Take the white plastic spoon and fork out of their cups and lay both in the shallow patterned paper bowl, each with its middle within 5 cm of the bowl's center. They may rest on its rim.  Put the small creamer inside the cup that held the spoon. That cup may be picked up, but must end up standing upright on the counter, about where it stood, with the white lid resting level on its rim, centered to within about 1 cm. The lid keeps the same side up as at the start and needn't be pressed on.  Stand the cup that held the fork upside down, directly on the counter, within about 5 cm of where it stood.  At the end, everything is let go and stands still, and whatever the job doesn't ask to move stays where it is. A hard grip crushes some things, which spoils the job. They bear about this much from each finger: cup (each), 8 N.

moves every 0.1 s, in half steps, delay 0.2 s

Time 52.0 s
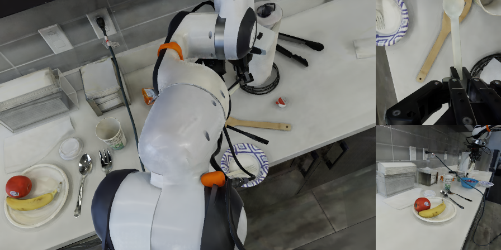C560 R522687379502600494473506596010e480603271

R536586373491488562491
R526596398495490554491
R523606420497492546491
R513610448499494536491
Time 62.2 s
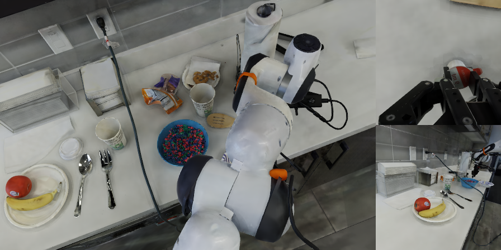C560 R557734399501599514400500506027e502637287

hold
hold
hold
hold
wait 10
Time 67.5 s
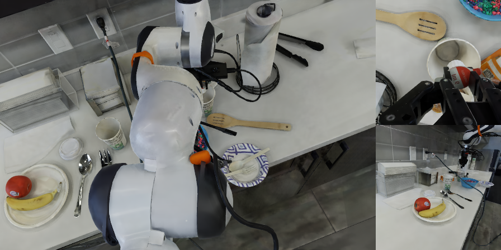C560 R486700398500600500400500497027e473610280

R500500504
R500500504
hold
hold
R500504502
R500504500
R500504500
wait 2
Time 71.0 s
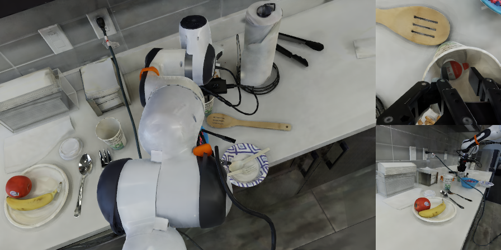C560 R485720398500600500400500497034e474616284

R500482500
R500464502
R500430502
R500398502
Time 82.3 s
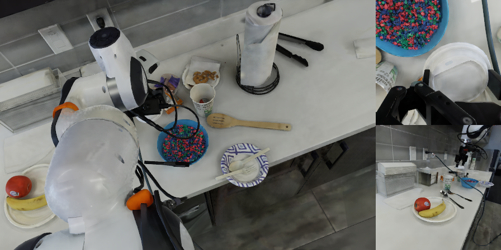C560 R449694377503600508400503500076e461594258

R552520611484494508490
R529512588488496508490
R515504566490496508490
R501494538494496508490
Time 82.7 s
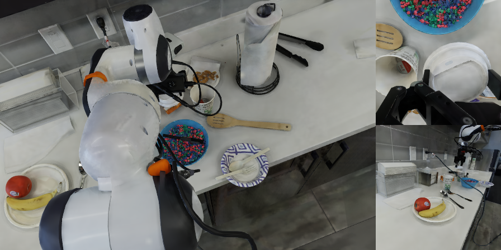C560 R461699393503600502400503499076e463603272

R492484518496494508490
R488480504496494508490
R488478496496496508490
R488478492496496508490
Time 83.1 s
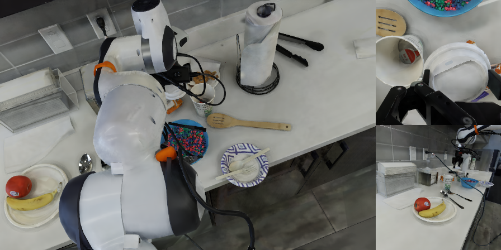C560 R462701398504600501400504499076e463609279

R488482490496496508490
R492484492496496508490
R496490494498498506490
R500494494
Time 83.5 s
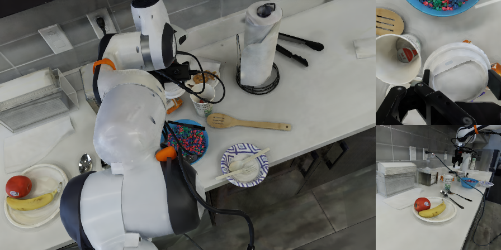C560 R461698398501600500400501497076e463609279

R502498496
R500498494
R498498496
R498498496
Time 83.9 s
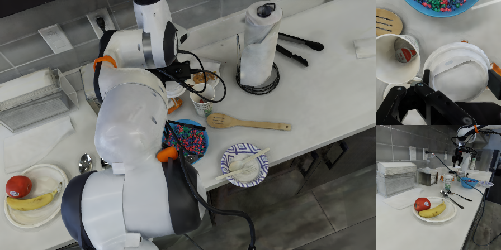C560 R461698398499600500400499497076e463609279

R498498496
R498498496
R500498496
R500498496
R500500496
R502500496
R502502496
R500502496
R500502496
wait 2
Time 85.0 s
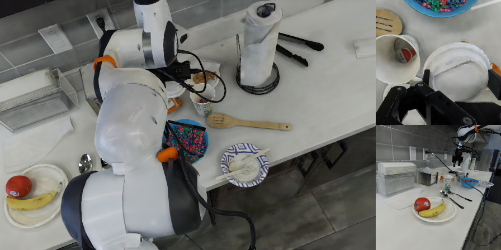C560 R461698397499600499400499497076e464609279

hold
hold
hold
hold
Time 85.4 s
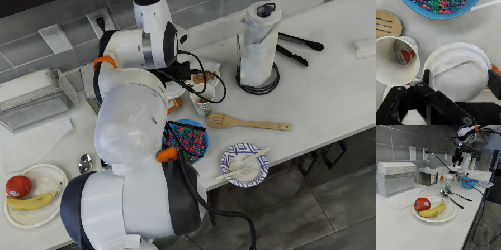C560 R461698397499600499400499497076e464609279

R520500504
R538502503
R580502507
R616502508
R622512508
R612520510
R576534511
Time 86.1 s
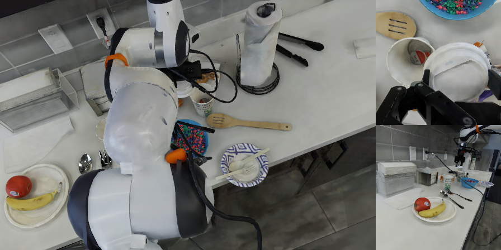C560 R475698397500600499400500499076e467609279

R544548515
R520554518
R508554520
R504540520
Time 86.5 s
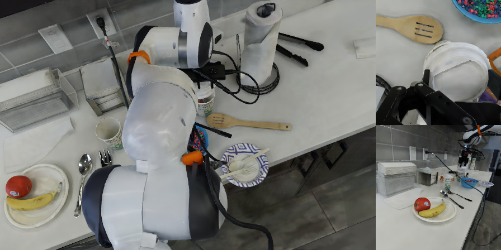C560 R485702396499600498400499499076e471610279

R504526518
R504516518
R502510518
R502510518
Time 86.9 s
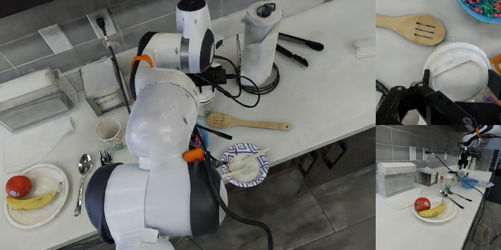C560 R485705396499600498400499499076e471611280

R502510518
R504510516
R504508512
R502504510
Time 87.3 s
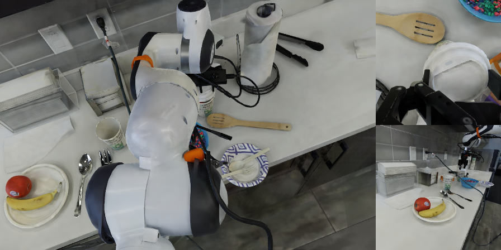C560 R485706397499600499400499498076e471611281

R498500510
R498496508
R500496504
R500498500
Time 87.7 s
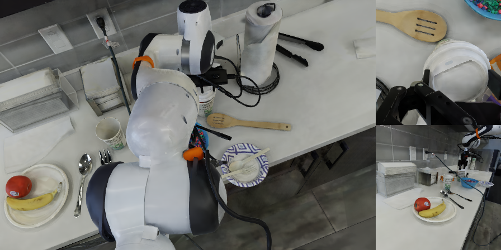C560 R485707398499600500400499497076e471612281

hold
hold
hold
hold
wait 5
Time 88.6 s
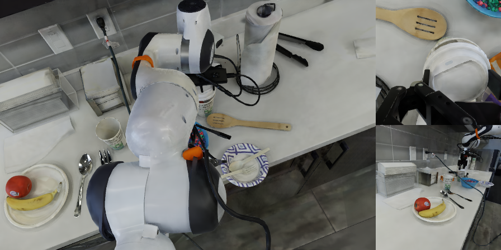C560 R486707399499600500400499497076e471613282

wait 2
R500502500
R500508500
R500510498
R502514494
R502514490
R502512486
R502514486
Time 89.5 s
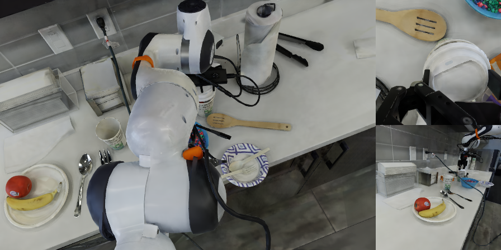C560 R485708398499600499400499497076e471613282

R502514486
R502514488
R500516490
R500514492
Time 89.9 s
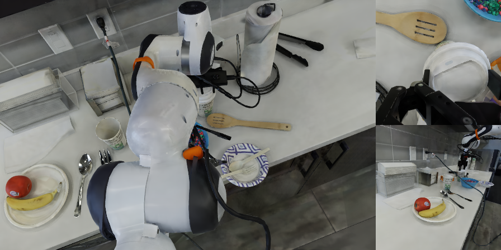C560 R486709397499600498400499497076e471613282

R500514490
R500512490502500500514
R500512490502500500513
R500512490502500500513
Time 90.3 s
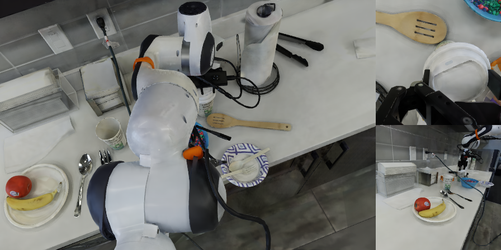C560 R486709397499600498400499497079e471613282

R500512490504500500507
R500506494
R500500494
R498492492
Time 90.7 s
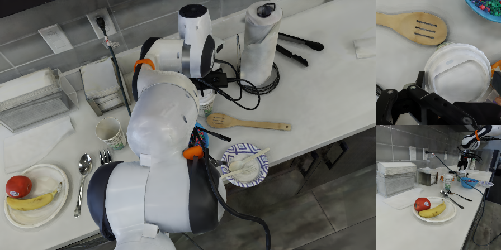C560 R486712397499600499400499497088e471612282

R498490494
R498492496
R498496498
hold
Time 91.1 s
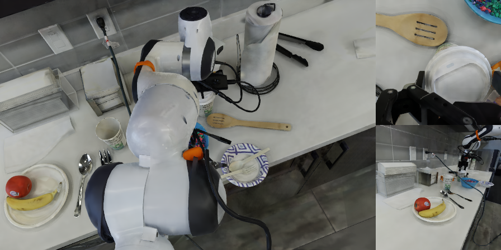C560 R486710396499600500400499498088e471611281

R498486502
R500468504
R496436502500494498500
R492408496502490496500
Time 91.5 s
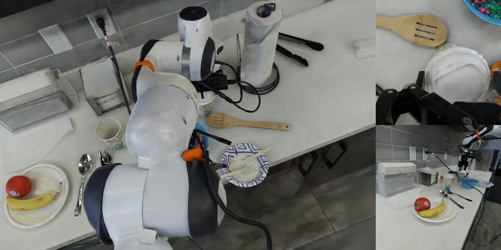C560 R486709396499600501400499498088e471610279

R472406480510470484500
R454412467518450474500
R431446445527426460500
R413474427533410454500
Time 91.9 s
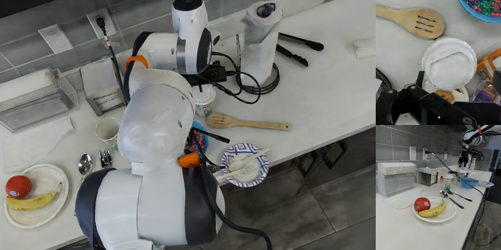C560 R481695396505599509402507482088e468603271

R403498411535400447500
R399506401535396443500
R398508397533396440500
R405504403531402442500
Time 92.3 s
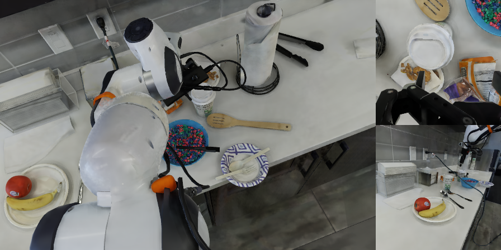C560 R465694388521591535428538442088e464592257

R431500425523430458500
R439496437519438458500
R461490463515456466500
R450488467519450458500
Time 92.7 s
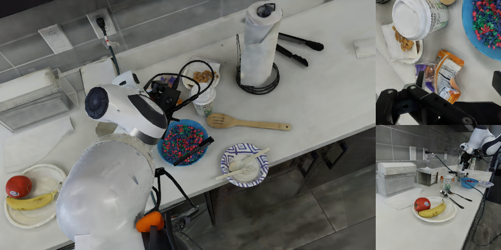C560 R453696376524582553465558426088e463587246

R460486479517460466500
R440488469521448452500
R421488459527438438500
R403486449531430422500
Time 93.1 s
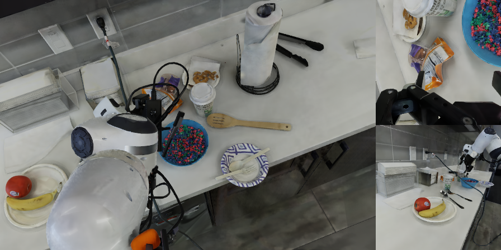C560 R444697369523573564497567425088e463586240

R391482446535430411500
R385476448537432405500
R383472450539434403500
R385472452538440397500
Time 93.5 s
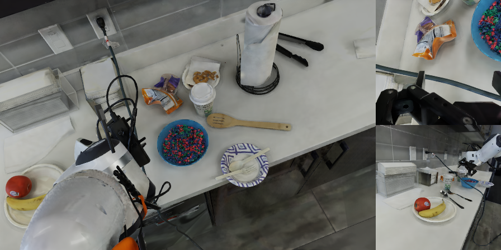C560 R428700358522555581552563443088e460585236

R385472454538444393500
R392498468535452401500
R396524482533456412500
R416564509527466434500
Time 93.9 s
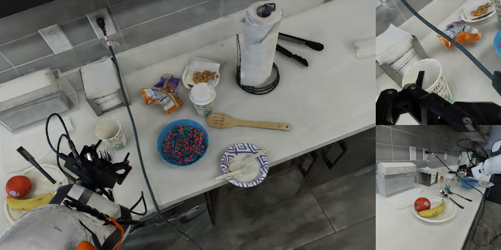C560 R413700346518531593591530473088e454586236

R430596529521476452500
R449602547516486472500
R453596557512492486500
R457570565510494496500
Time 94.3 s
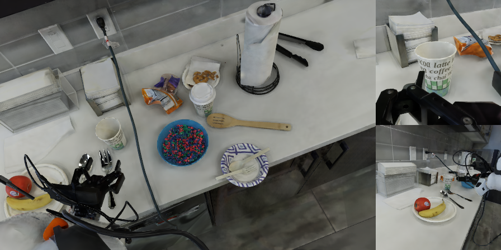C560 R407711342511518598599502488088e445591245

R459550567508496502500
R463524559510498506500
R467508548510498508500
R467498540510498508500
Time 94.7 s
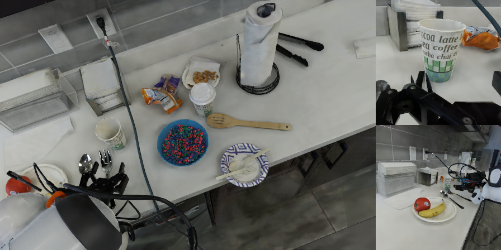C560 R406721346511518598599496490088e438597255

R469494536510498508500
R471492536510498508500
R471492534510496508500
R474496530508498508500
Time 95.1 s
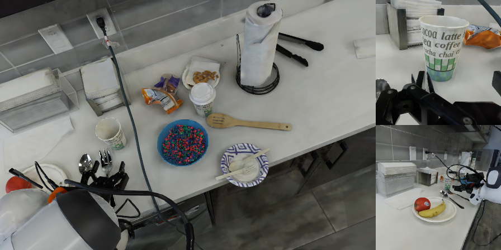C560 R405721347511517598599496490088e437599257

R482500522506498506500
R492502512
R496502504
hold
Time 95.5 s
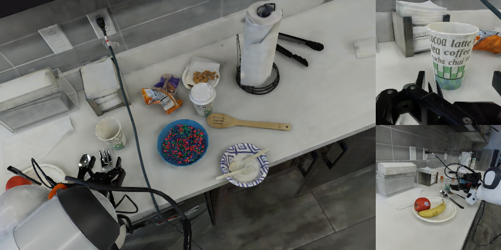C560 R402721351509514599600500491088e436600259

R502496498
R502494496
R502494496
R502494496
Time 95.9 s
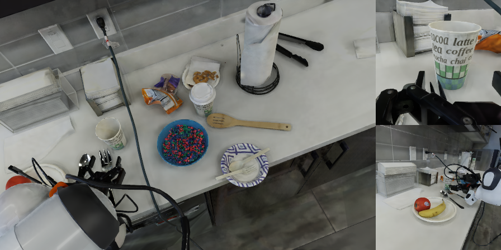C560 R402721351509514599600500491088e435601260

R502494496
R502494496
R502494496
R502494496
R502494496
R502494496
R502496496
R502498496
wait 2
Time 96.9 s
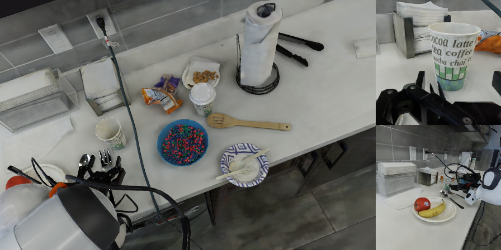C560 R402721351509514599600500491088e435601259

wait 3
R496504510498508500500
R496508522496514500500
R497512540496522500500
R495518556494526500500
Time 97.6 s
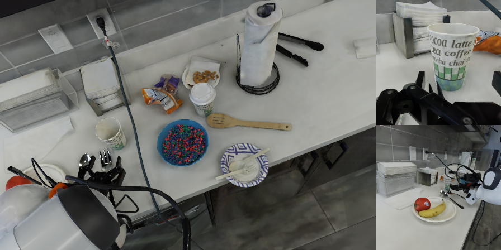C560 R402720351510514599599501490088e435601259

R497528566494520500500
R503536572494514498500
R513540574494510498500
R517538576494508496500
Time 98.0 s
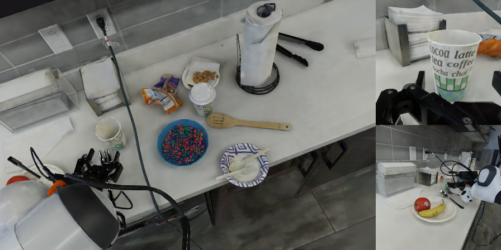C560 R402719358518514598598502482088e435602261

R513532574494506496500
R509528574494504498500
R505526568
R505526562
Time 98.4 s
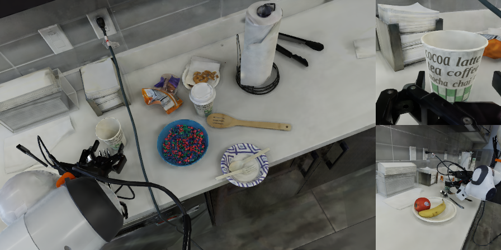C560 R404720366520514597598502479088e435604264

R501526546
R499528534
R496526524496500496493
R496526520496500496493
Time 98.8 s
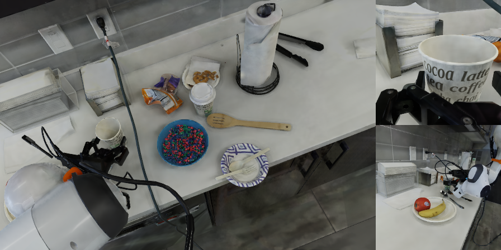C560 R405720371521515597598502479088e436606266

R496524518496500496495
R498524518
R498520518
R500516514
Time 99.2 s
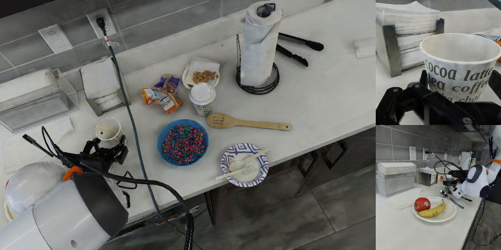C560 R405721372520516597598501479081e436607267

R500510508
hold
hold
R498496496
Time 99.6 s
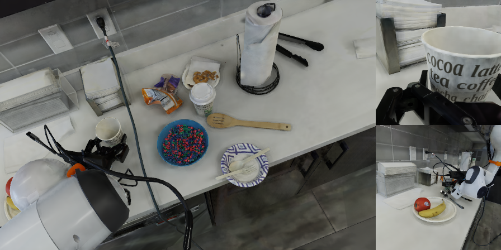C560 R405724374521516596598500479081e435608269

R500494496500500500493
R500494496500500500493
R500494496500500500495
R500494496
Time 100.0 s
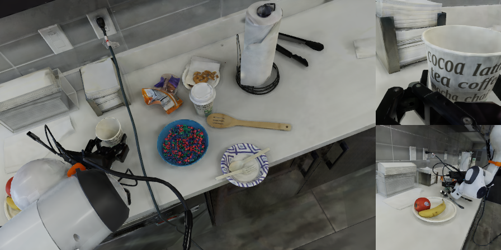C560 R405724374521516596598500479074e435609269

R500494496
R500494496
R500494496
R500494496
R500496496
R500498496
R502482496
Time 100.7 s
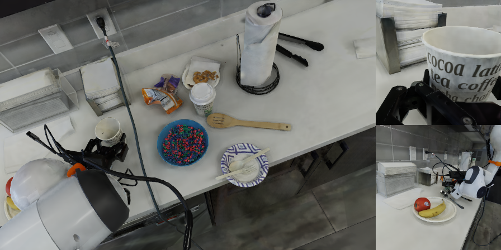C560 R405723374521516596598500479075e435608269

R502466496
R504442494
R506424494
R510426492
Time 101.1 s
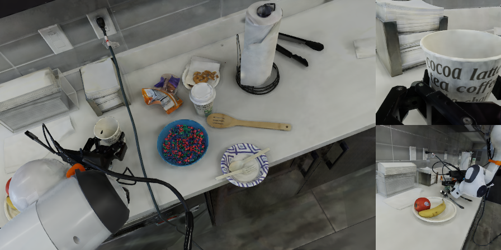C560 R404720374520516597598500480075e436606267

R514436490
R516462490
R518484490
R518500492
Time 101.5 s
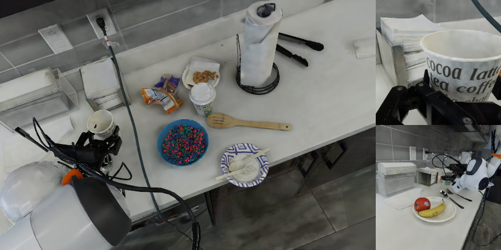C560 R403709374519515597598500481075e439601263

R516506494
R516506496
R514504498
R512502500
